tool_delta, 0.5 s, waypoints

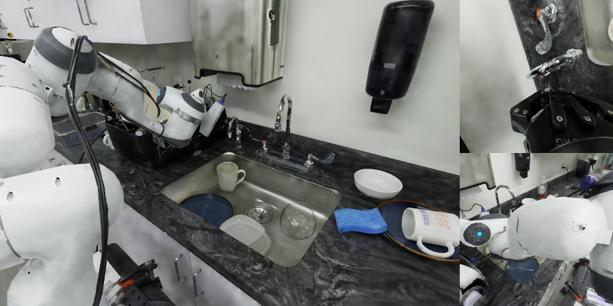R -21 388 1026, 64 53 55, -53 83 -18, 1. Camera 507, -1 46 89, 100 2 0

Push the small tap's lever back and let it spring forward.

R500493551502499499499
